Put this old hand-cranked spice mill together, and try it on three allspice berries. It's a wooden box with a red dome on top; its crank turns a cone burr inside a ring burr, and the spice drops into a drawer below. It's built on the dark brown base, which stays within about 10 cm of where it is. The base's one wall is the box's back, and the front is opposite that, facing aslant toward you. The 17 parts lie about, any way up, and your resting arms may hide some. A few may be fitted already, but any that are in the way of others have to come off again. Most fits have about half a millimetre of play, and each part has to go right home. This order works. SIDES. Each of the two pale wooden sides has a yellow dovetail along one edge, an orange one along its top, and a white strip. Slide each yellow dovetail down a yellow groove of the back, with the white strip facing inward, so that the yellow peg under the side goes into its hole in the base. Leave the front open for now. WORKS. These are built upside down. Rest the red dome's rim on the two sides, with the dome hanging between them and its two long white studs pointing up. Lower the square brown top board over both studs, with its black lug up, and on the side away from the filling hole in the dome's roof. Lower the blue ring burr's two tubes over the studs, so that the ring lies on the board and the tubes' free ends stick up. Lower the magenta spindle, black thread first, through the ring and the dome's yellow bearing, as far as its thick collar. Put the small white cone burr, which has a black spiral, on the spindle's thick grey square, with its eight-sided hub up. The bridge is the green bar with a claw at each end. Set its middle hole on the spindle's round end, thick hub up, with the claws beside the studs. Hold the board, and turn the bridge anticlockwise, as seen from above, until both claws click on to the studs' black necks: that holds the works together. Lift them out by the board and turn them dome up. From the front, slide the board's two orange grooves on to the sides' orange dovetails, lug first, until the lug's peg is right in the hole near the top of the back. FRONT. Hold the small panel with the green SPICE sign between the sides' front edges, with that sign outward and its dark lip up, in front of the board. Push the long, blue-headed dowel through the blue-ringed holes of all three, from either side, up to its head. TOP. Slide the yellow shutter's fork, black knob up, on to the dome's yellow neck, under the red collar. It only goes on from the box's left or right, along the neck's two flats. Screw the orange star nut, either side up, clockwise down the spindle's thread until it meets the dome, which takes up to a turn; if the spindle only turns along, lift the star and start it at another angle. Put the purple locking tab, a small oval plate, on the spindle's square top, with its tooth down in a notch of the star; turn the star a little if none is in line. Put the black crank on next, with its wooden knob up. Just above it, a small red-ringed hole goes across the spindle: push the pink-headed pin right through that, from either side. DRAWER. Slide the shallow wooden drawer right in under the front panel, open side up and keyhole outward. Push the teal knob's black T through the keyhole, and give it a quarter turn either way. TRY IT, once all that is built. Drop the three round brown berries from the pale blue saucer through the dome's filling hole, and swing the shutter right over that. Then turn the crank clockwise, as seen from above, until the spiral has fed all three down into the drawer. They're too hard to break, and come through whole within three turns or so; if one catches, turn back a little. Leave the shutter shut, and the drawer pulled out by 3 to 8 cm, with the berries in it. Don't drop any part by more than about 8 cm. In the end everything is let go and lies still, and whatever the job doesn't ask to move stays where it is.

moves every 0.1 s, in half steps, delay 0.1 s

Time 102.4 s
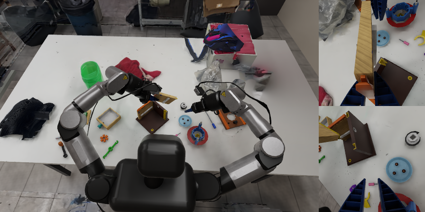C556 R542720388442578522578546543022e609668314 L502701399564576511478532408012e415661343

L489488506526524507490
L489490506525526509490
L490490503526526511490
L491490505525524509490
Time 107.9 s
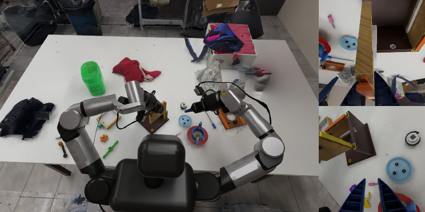C556 R542720388442578522578546543022e609668314 L506713392538585536431501572012e418657342

L498506501
L500508500
L500508500
L498508501
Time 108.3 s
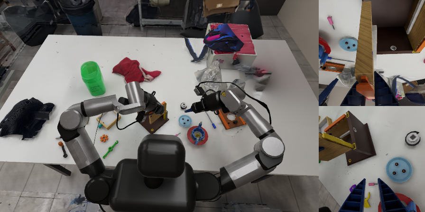C556 R542720388442578522578546543022e609668314 L506714392538585536431501572012e418658342

L498508501
L498508501
L500508500
L500508500
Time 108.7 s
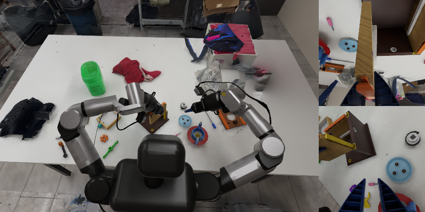C556 R542720388442578522578546543022e609668314 L506716392538585536431501572012e418658342

L500510500
L500512500
L500512500
L499510498
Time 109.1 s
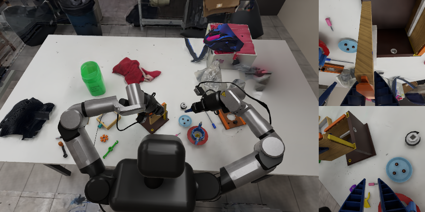C556 R542720388442578522578546543022e609668314 L506717392539585536431501572012e418659342

L499510498
L500510500
L500510500
L500510500
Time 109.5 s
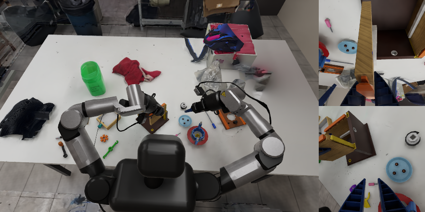C556 R542720388442578522578546543022e609668314 L506719392539585536431501572012e417659342

L499510498
L499512498
L500512500
L500508500
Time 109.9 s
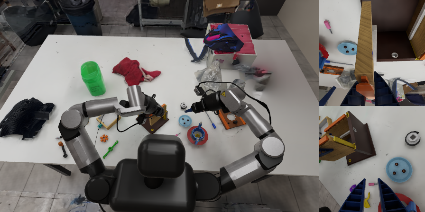C556 R542720388442578522578546543022e609668314 L506720392539585536431501572012e417660343

L499508498
L499510498
L500510500
L500510500
